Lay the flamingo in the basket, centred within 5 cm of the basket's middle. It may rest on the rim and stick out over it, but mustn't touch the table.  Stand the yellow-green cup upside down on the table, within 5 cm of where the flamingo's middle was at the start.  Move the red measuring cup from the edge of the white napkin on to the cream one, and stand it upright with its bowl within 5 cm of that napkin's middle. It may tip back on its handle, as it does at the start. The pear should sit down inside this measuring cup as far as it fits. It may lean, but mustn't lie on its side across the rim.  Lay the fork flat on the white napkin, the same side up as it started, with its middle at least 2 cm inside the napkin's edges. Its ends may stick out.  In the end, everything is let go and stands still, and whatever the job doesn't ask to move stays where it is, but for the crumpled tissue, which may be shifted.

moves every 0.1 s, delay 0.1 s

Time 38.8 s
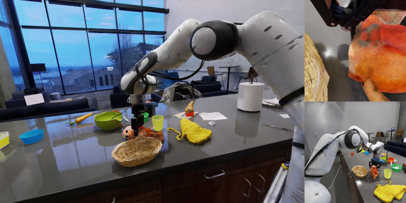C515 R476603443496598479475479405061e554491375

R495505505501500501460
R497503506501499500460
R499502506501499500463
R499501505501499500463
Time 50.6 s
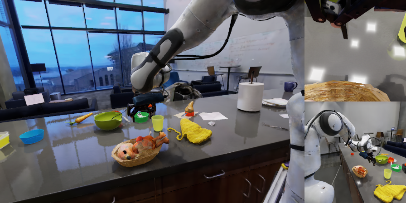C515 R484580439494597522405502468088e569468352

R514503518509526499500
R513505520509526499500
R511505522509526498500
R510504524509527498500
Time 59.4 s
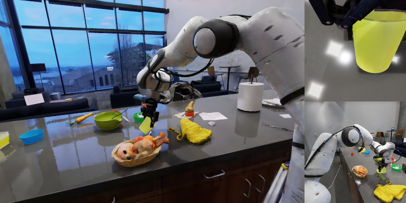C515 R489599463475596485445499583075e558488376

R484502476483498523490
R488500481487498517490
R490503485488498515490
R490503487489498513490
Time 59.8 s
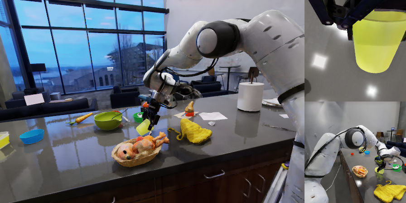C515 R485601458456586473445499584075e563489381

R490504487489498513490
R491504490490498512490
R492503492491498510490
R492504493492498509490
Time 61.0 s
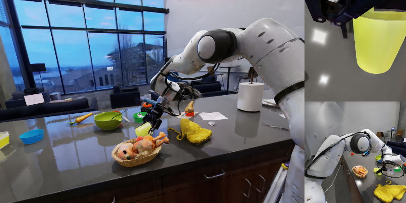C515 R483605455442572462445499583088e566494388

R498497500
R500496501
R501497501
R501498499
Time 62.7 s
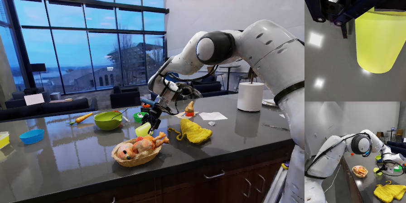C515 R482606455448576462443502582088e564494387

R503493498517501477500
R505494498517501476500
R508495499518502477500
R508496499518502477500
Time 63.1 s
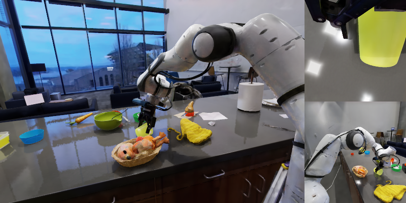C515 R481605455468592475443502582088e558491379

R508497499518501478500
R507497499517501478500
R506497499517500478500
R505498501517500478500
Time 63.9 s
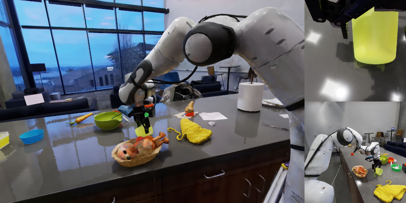C515 R483604454514599508444501583088e545491363

R499502507516499476500
R499502508516499476500
R498501508516499476500
R498501509517499476500
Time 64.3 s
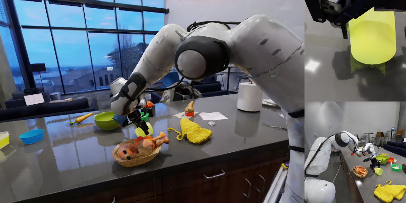C515 R485605454536591523445501583088e537498358

R498501509517499475500
R496500508512499482500
R494500507508498489500
R495498507504498495500
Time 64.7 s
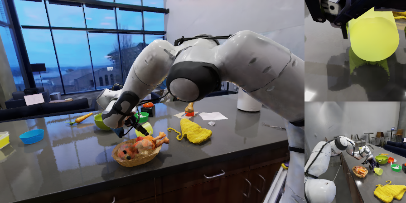C515 R485606454554577535445500584088e530508354

R497495507502498497500
R498493504
R497494502
R497497500
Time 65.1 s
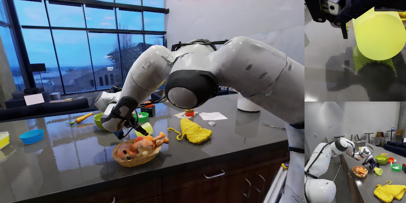C515 R485606456555574537445499584088e529511353

R498500499
hold
hold
hold
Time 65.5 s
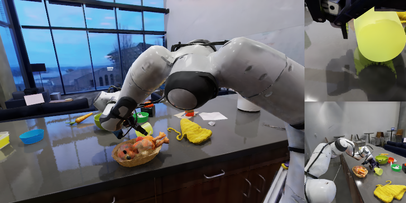C515 R484605456556574538444499583088e528512353

hold
hold
hold
hold
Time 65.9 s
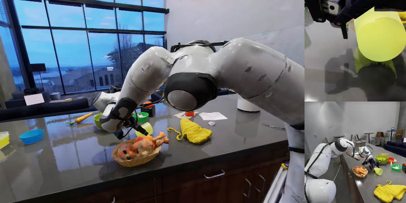C515 R484605456556573538443500582088e528512353

hold
hold
hold
hold
R500499500499501501460
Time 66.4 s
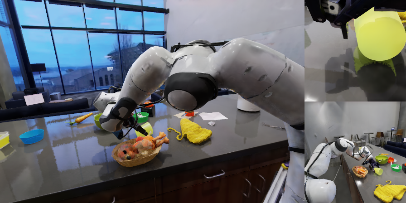C515 R484606456556574538444500583088e528512353

R500499500499500501460
R500499500500500500460
R500499500500500500460
R500500500500500500460
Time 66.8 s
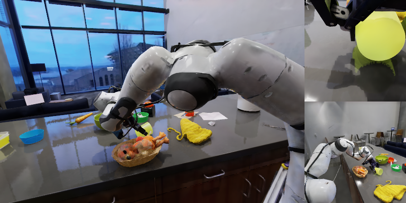C515 R484606456556574538444500583067e528512353

R501500500500500500460
R501500500500500500460
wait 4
R500496499497500504490
R499492499494500508490
R498487497490500515490
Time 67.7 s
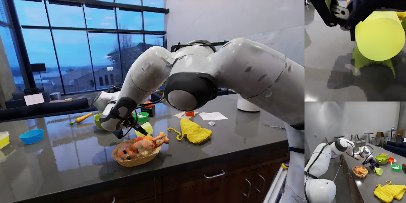C515 R484605456555575537444500583067e529510354

R498484495487500521490
R498484492484500525490
R499485488483500526490
R498487484482500526490
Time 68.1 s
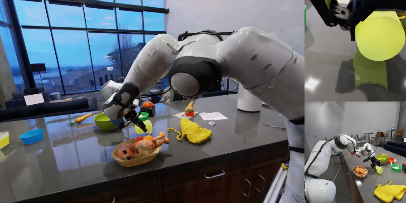C515 R483601457543586528444500583067e533503356

R498489482483500526490
R497491481483499526490
R497493481484499526490
R498494481484500526490
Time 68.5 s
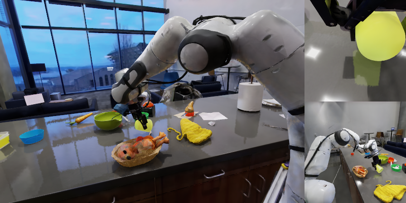C515 R482597455521597512444501583067e542492360

R499495482485500526490
R499496483485500525490
R499496483486500525490
R499497484486501525490
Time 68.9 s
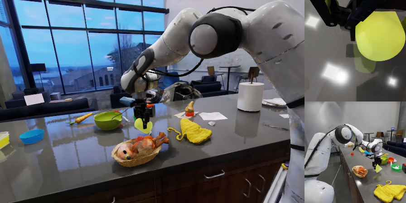C515 R481595452496600495443502582067e551486364

R499498485486501524490
R500500486486502524490
R501502487486502523490
R502504487485501523490
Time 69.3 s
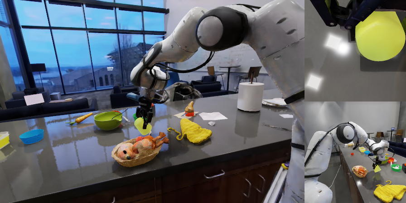C515 R480594449472594480443500582067e557483369

R502504486484501523490
R502505487484501523490
R501508490484501522490
R501512492486501520490
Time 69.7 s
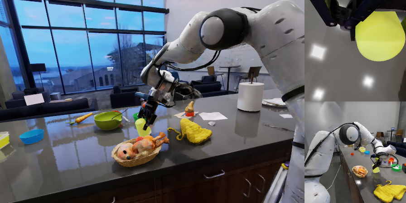C515 R480594446451581467443499582067e562483375

R500516495487502517490
R499518496488502515490
R499518497489501512490
R498518499491501510490
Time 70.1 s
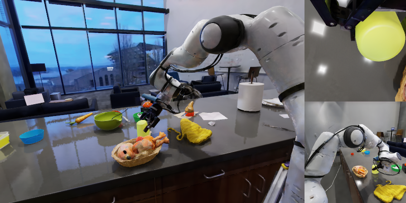C515 R480596444438566458443498582067e565486381

R498515502493501507490
R497512503495502504490
R497509503496502502490
R498507503497502500521
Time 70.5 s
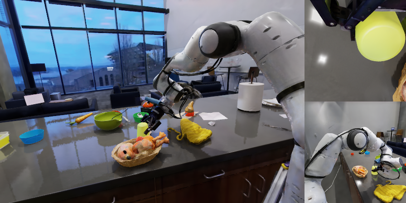C515 R480598443433559455443498582067e566489384

R499506503498501500521
R500507503498501500521
R500507503498502499515
R500507502498501499506
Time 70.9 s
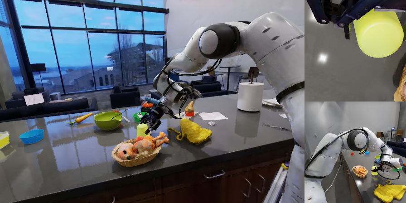C515 R479598443432558454443498582085e566490385

R500505501
R499502501
hold
R500498500
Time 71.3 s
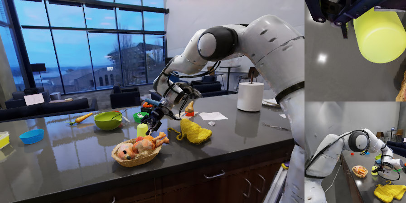C515 R480601444432558454443499582088e565491386

R500498499
R501499499
R501499499
R501499499
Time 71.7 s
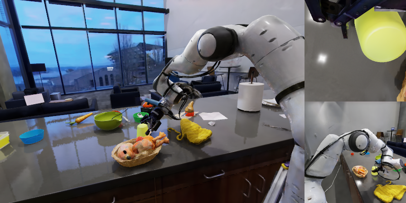C515 R479600444432558454444500583088e565491386

R501499499
R501499499
R501499499
R501499499
R501499499
R501499499
R502499499
R502499499
R501499499
R501499499
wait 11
R509494504
R517486510
R532476518
R544468524501499501500
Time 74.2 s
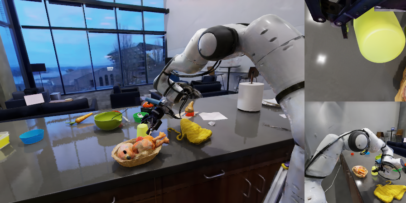C515 R481599445433558454443500582088e567490386

R550470521503497501500
R551476516505494500500
R546484509506492500500
R545490503508489501500
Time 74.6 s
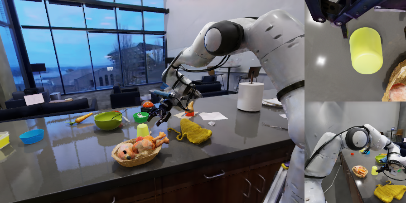C515 R496590451435560453441500581088e572487386

R545494500509488501500
R545495499509487501500
R547495500509487501500
R548494500509487501500
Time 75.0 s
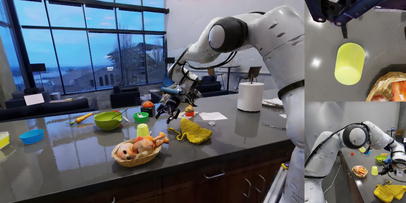C515 R510588452441564450433495574088e576484385

R547493500509487502500
R547493500510487502500
R547493500510487502500
R546493500510487502500
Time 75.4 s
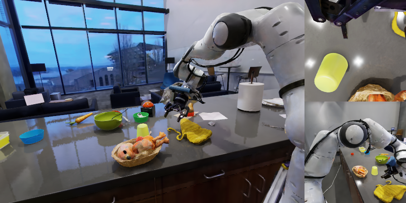C515 R524587452448568449424491565088e580482384

R546492500509487502500
R547493500509487502500
R546493501509487502500
R546494501510487502500
